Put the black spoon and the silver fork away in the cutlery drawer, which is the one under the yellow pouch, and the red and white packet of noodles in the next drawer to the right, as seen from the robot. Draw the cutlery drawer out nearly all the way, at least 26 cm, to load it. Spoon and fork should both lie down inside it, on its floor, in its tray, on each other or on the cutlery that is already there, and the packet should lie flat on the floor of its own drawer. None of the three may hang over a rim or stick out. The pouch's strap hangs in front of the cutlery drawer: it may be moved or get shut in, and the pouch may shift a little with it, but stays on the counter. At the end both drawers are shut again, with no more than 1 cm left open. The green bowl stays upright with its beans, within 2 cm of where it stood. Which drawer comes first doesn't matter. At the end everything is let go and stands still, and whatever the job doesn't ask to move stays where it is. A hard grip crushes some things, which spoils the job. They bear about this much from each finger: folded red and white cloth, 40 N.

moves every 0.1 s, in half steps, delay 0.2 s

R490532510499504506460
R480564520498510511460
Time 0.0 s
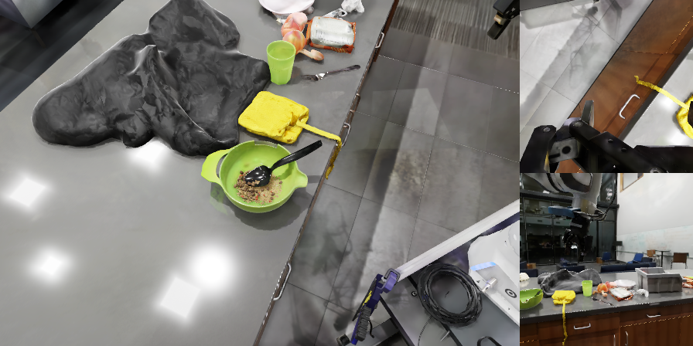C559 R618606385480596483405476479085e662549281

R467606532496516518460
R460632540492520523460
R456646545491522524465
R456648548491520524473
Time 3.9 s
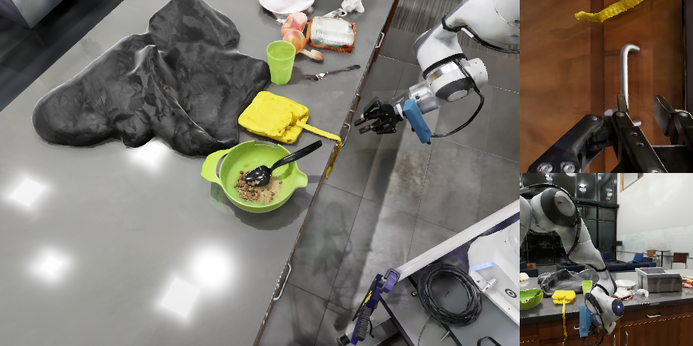C559 R576711417422562496440426529028e623566362

R475548506501498492500
R488538507501500492500
R495532506501500492500
R501526504501500492500
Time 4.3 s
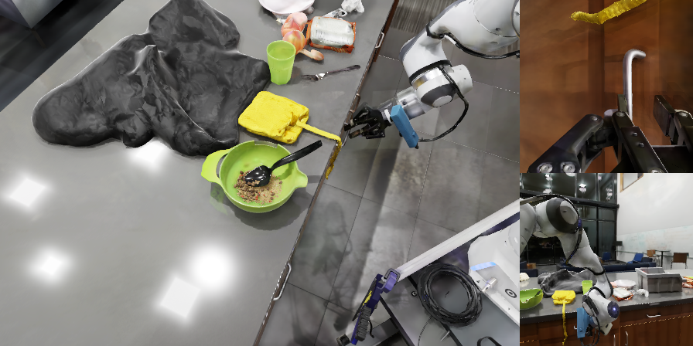C559 R571716417422562496440426529028e620570364

R502524503501500492500
R504522502501500492500
R504522502501498492500
R503520500501498494500
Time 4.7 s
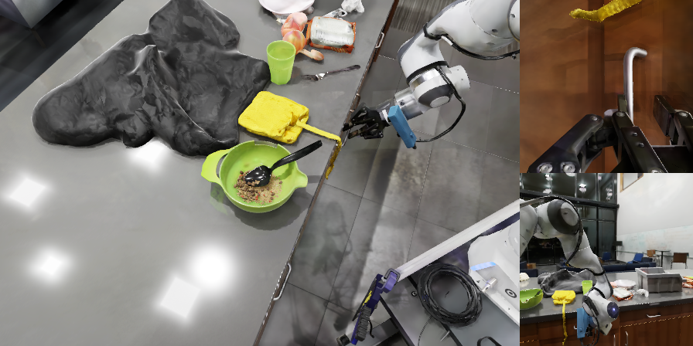C559 R571717417422563496439426529028e619571365

R500516500
R501510502
R504504502
R505498504
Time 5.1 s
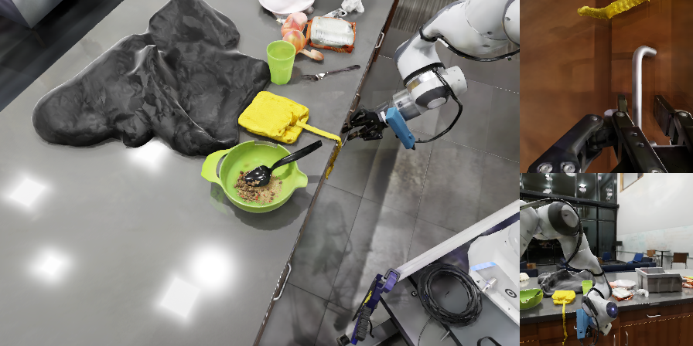C559 R571719417424565496437428528028e618571365

R504496502
R501496502
R499496498
R498496497
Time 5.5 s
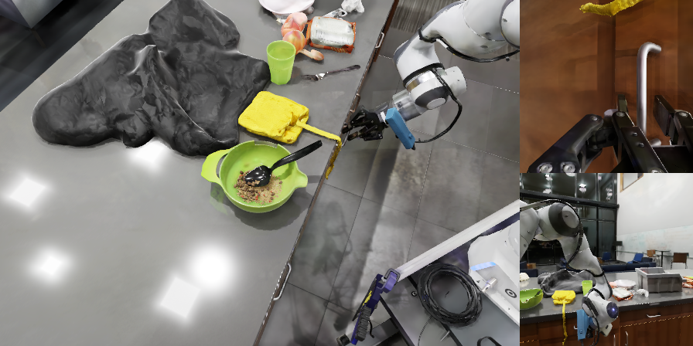C559 R571720418424565496437428528028e618572365

R498496497
R498496497
R499496498
R499496498
R499496498
R499496498
R499496498
R500496497
R500496497
R500496497
R502496499500500500472
R502496499500500500472
R502496499500500500476
R502496499500500500484
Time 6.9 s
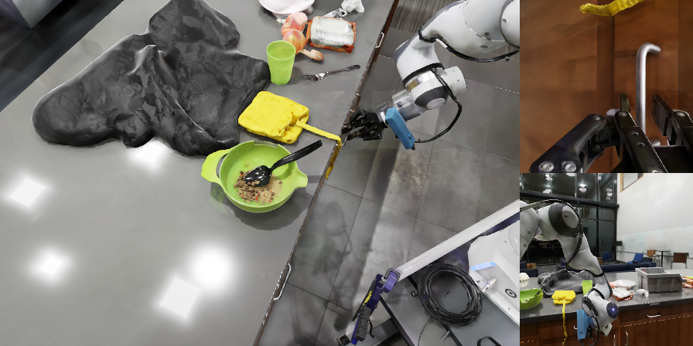C559 R571720418424565496437428528016e618572365

R503498498500500500490
R502498499500500500490
R502498499500500500490
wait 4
R518498491
R533498483
R566498468
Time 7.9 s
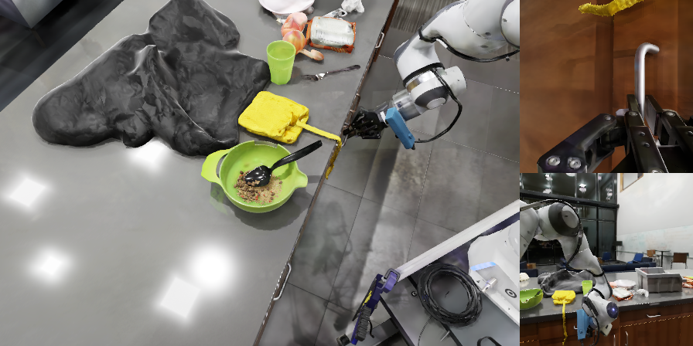C559 R571719418424565496437428528010e618572365

R594498455
R626498442
R651498431
R663498424
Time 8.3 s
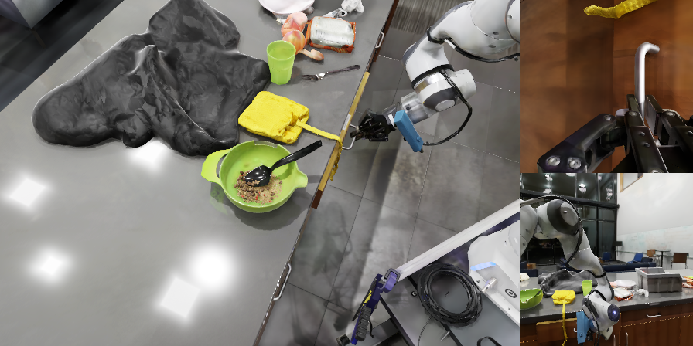C559 R580719413424565497437428528010e621570365

R667498424
R665498423
R660498427
R651496431
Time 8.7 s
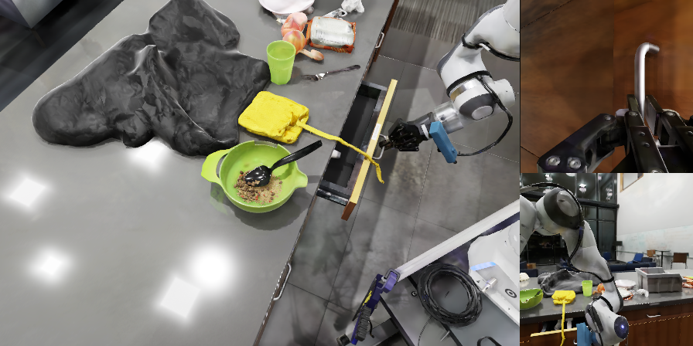C559 R604719403424565497437428528010e630567365

R645496433
R622496443
R602496452
R574496463
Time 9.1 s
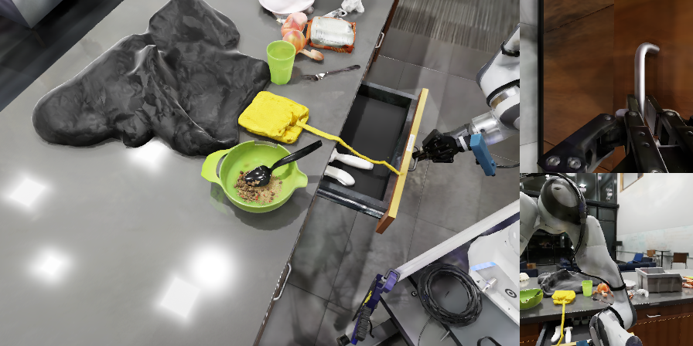C559 R627719393424565497437428529010e639566366

R554496472
R530496483498496504490
R511496492496496505490
R501496494496496505490
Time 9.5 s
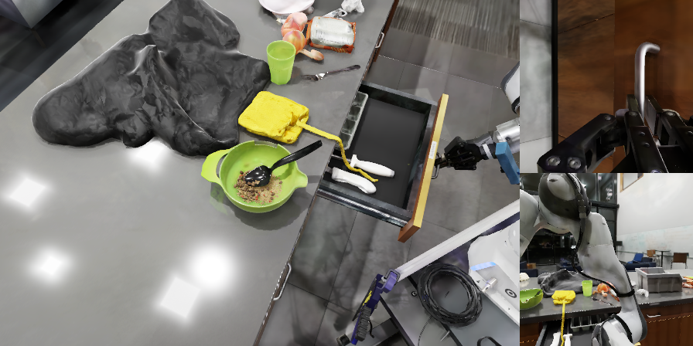C559 R638719388425566498436429529010e644565366

R498496497496496505490
R498496497496496505490
R498496497496496505490
R498496497496496505490
R498496497496496505490
R505490496496496505532
R512484499496496505532
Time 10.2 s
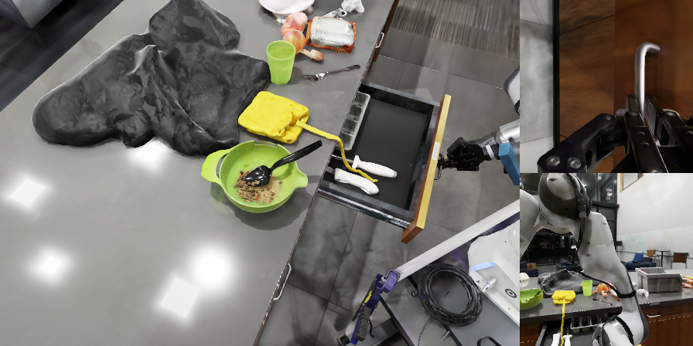C559 R638719388425567498436429529010e644565366

R524470499498494504530
R538460504500494500522
R535424504502482493514
R526394498506470488506
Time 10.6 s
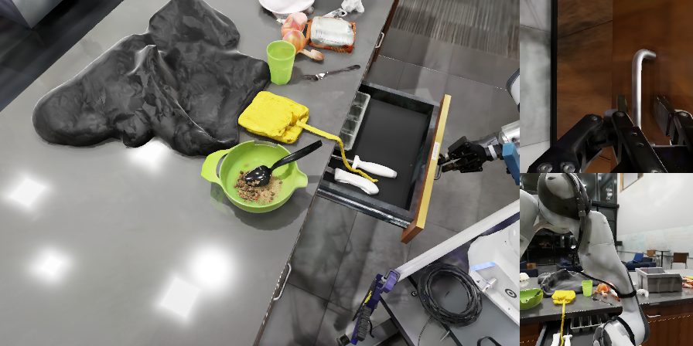C559 R640717386424565495436428527037e645563364

R501360494511456482500
R480342493517448475500
R438348491522442469500
R406360490525440469500
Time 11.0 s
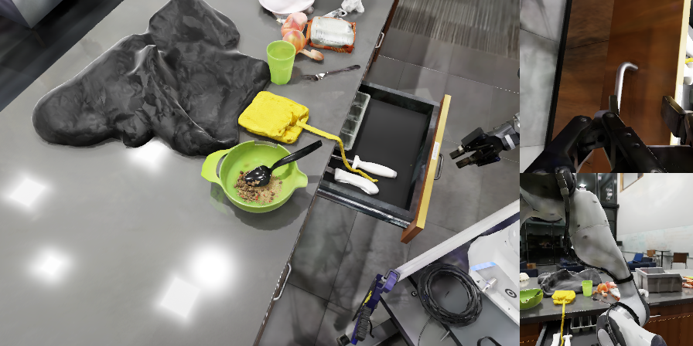C559 R643702383430569481429431512043e648554349

R377382489527442470500
R367402489527444470500
R366416490527444470500
R368424493525444469500
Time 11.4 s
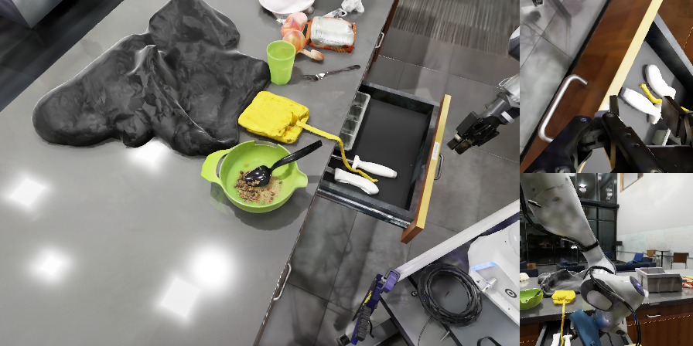C559 R626683379448578467423440480043e653543321

R369426497525444469500
R368426500525444469500
R365424503523444471500
R362422502521442472500
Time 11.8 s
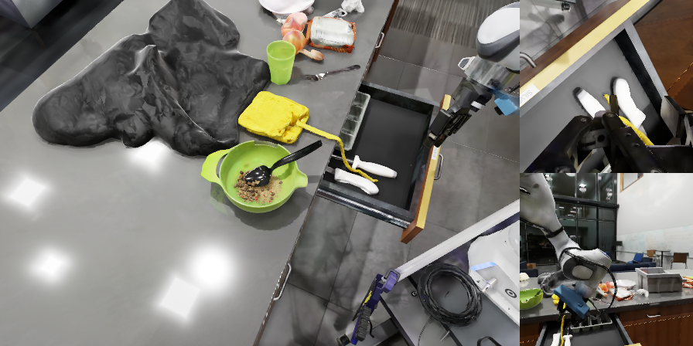C559 R605673374469588463427453451043e656543307

R360418502519442471500
R356418504517442470500
R352424505517442470500
R345432505516440468500
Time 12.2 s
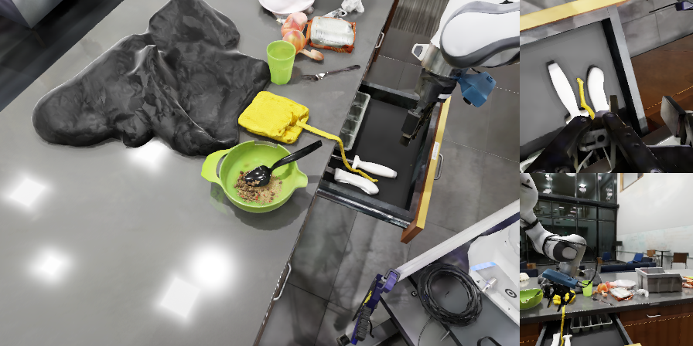C559 R585661370491594467441468425043e653542306

R338444506516440468500
R328454506515440467500
R320466506515440467500
R314474503515440467500
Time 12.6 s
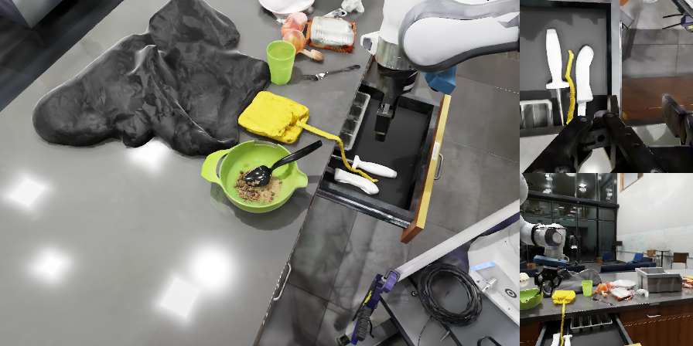C559 R565651366512597478465483408043e644542310

R310486501513440468500
R306496499515440469500
R320504501513448473500
R335510502509456476500
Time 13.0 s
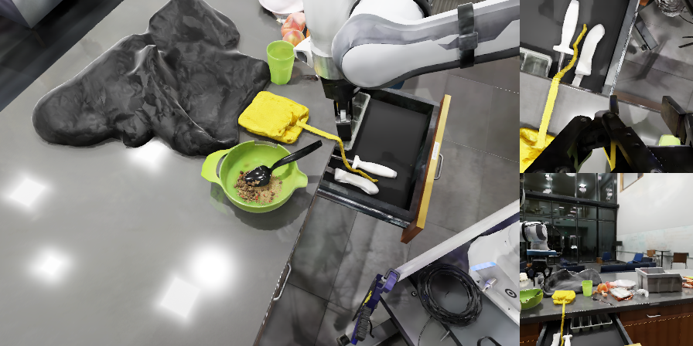C559 R543646363531595494495495400043e627546318

R380512509505472484500
R419512515502484489500
R449508518498494494500
R465502516
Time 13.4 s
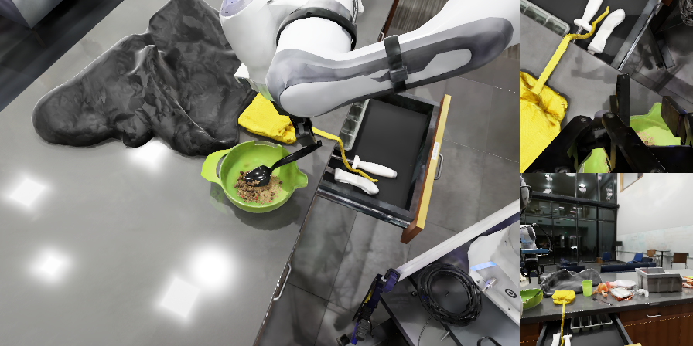C559 R526647361540592505513500401043e612551324

R471500511
R473500510
R474502509
R476502505
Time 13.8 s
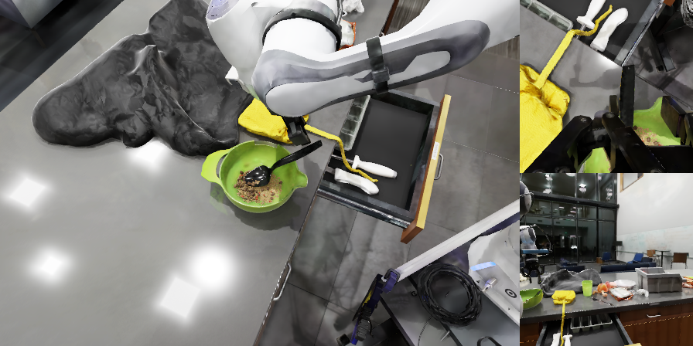C559 R525647363541591505513499401043e608554326

R482500503
R490496500
R497494500
R502494499
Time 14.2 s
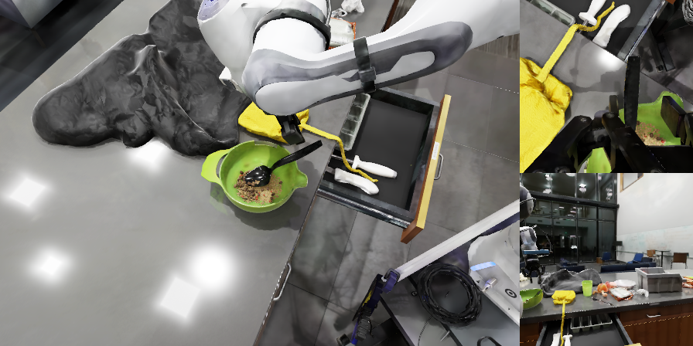C559 R522648364541591505514499401043e606555327

R504496499
R504498499
R507500500
R507500500
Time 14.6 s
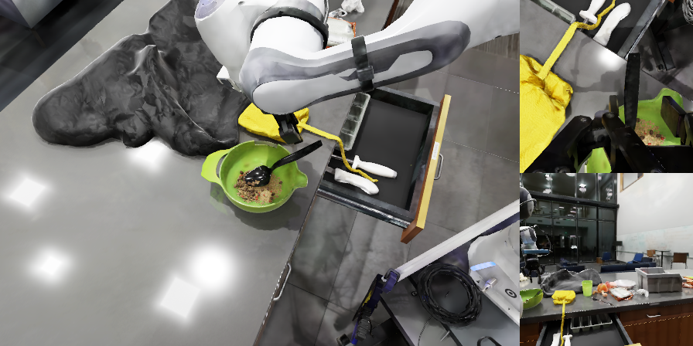C559 R521647364541591504514499401043e606556327

R506500498
R506500498
R506500498
R506500498
R504500499
R503498498
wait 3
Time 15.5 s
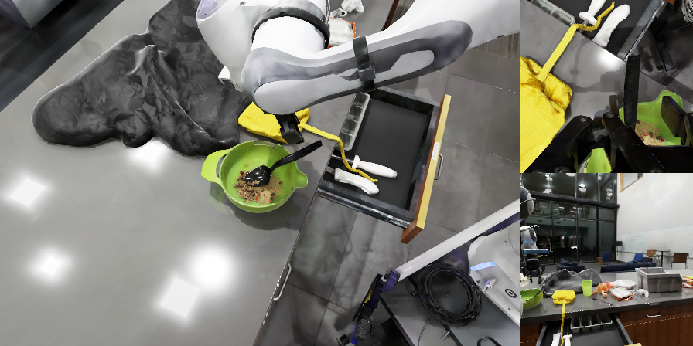C559 R522647363541591505514499401043e606555327

hold
R496502501
R496502501
R507528500501496502500
R516552498501494502500
R527572500501492502500
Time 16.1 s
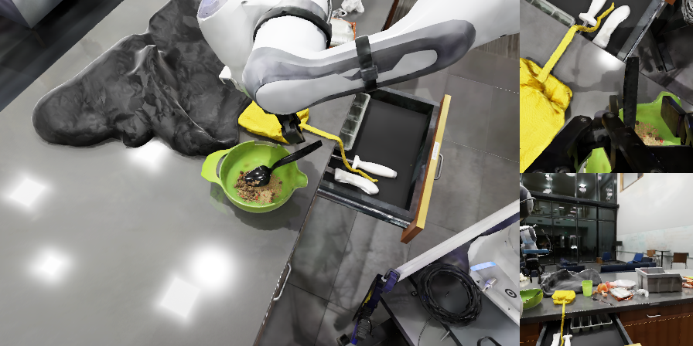C559 R522647363541591505514499401043e607555327

R534580499500492500500
R534570502500494500500
R531558505
R525544507
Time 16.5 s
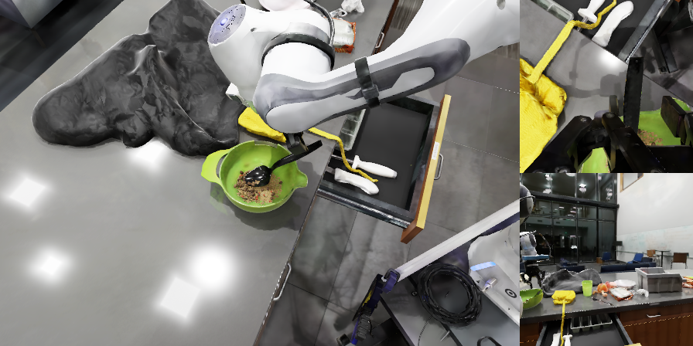C559 R526659363541591506517499401043e607555327

R522534506
R514520505
R508508504
R504500505
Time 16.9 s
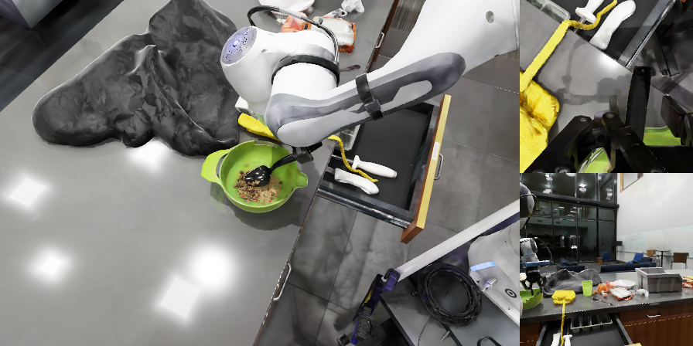C559 R530666363541591506517499402043e607555327

R501496504
R499496506
R501498504
hold
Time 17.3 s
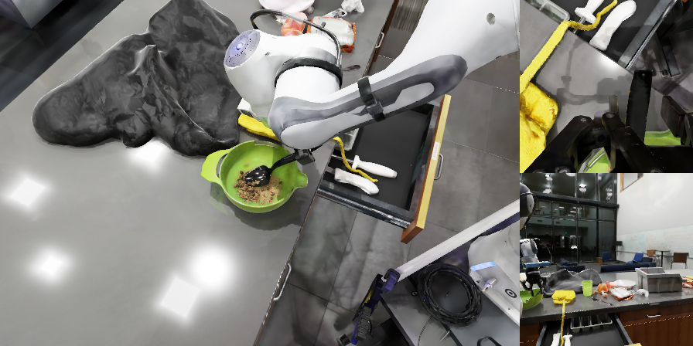C559 R530666363541591507517499402043e608554327

hold
hold
hold
hold
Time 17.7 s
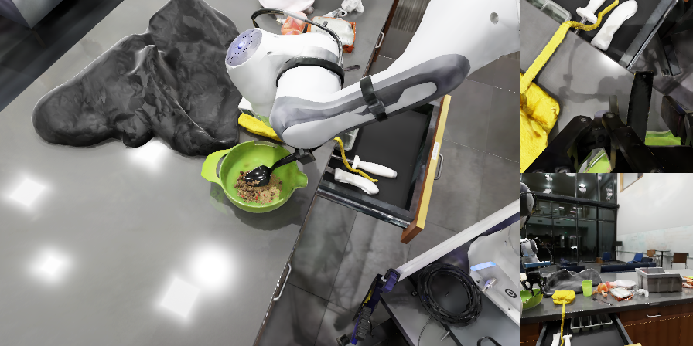C559 R530666363541591507518499402043e608554327

hold
hold
hold
R497500500500500500460
R497500500500500500460
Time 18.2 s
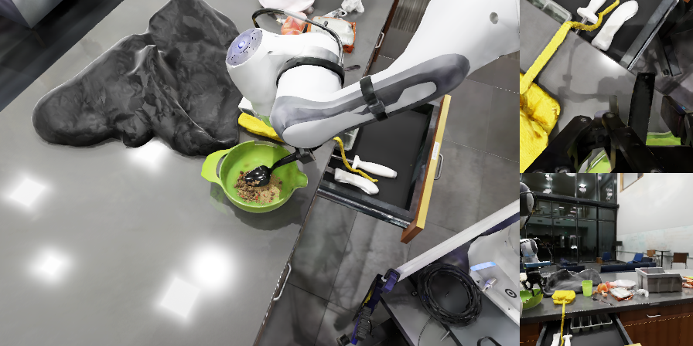C559 R530666364541591507518499402043e608554327

R497500500500500500461
R497500500500500500470
R497500500500500500479
R497500500500500500480
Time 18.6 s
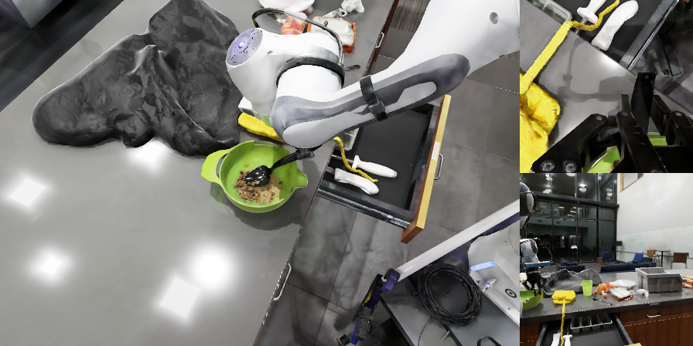C559 R530666364541591507518499402020e608554327

R497500500500500500480
R499500498500500500480
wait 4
R507488502
R515474504
R529450506
R542430506
R558394504
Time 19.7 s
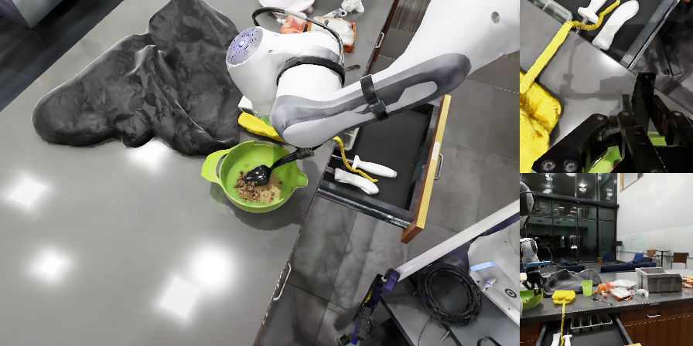C559 R530664364540591507518500402020e610553326

R566368501
R563368498
R558376494
R544420492
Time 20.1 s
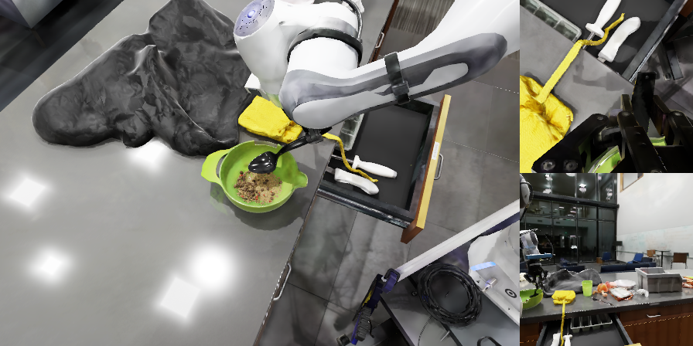C559 R535648367540591509519501402020e616549323

R531460492
R520490493495502496490
R517504493495502496490
R514506492495502496490
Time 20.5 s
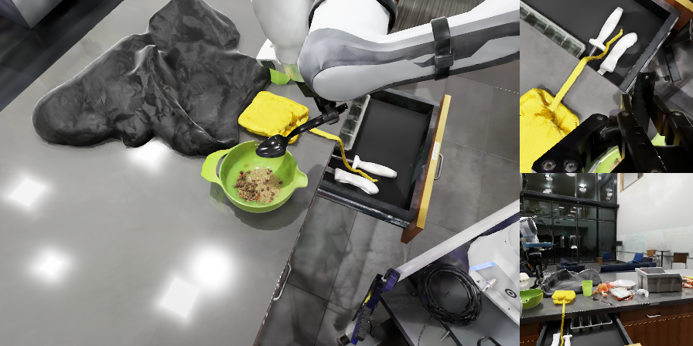C559 R539637367539592510519502402020e623546319

R512504493495502496490
R511502494495502496490
R506500495
R502500496
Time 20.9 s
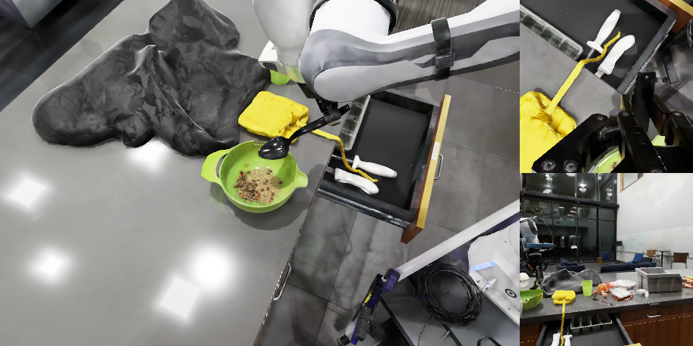C559 R541638366540591508519501402020e623546319

hold
hold
hold
hold
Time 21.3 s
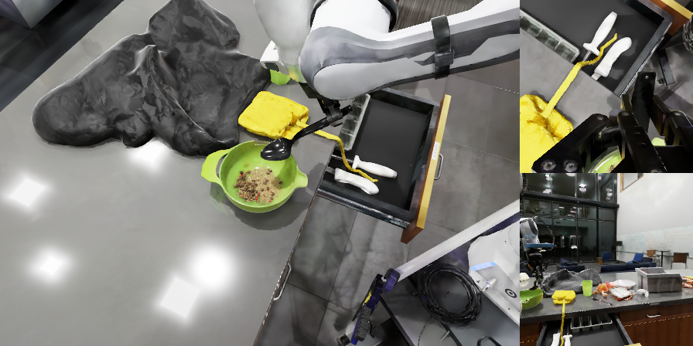C559 R541638366541591507519499402020e623546319

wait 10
R520514513508522507490
R543528525514544512490
R566544536520564517490
R584552540524572522490
